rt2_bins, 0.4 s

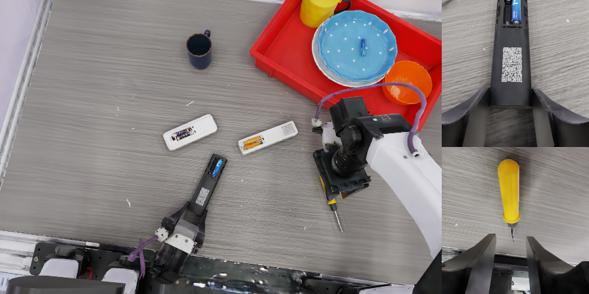R 230 -255 53, -17 -6 -98, 35 -94 0, 29. L 151 59 17, 94 -28 -21, -29 -96 0, 40. Camera 145 1 756, 22 2 -98, 13 -99 0

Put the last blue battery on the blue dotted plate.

0 130 137 131 128 127 120 199 128 128 128 128 128 128 180
